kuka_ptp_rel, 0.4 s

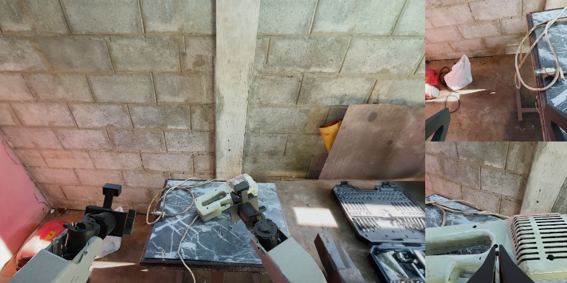R joints -10 -15 30 95 -14 -21 -6, 669 -7 102, 90 38 -23, 40 -91 8, 4. L joints -7 41 -2 -118 48 54 -26, 560 366 139, 76 8 -64, -3 -99 -17, 89. Torso joints -59. Base. Camera 154 60 708, 82 1 -58, 1 -100 -1

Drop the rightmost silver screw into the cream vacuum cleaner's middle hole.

R: PTP_REL {A1 -1.89, A2 1.41, A3 0.27, A4 -2.97, A5 0.28, A6 0.49, A7 -0.18}
R: GRIP(1.5)
